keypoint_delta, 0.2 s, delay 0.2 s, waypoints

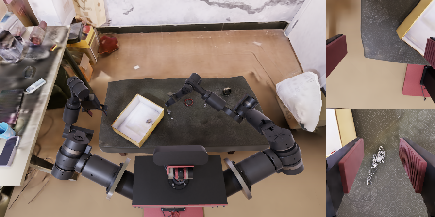R 14 1187 692, -28 92 29, 71 -1 70, 42. L -433 1082 548, 2 100 2, 100 -2 5, 86. Camera 1327, -2 88 48, 100 2 0

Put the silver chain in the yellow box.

R500508502497500496503500503 L500500500
